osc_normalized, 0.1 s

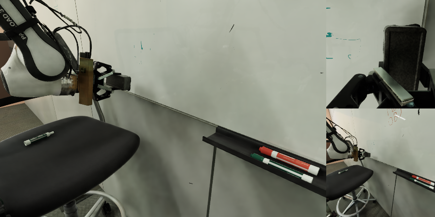R 672 210 111, 97 -15 -17, -17 0 -99, 50. Camera 169 -377 305, 75 55 -38, 59 -81 0

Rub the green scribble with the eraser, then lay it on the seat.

[-0.062, 0.034, -0.011, 0.011, 0.075, 0.010, 0.77]
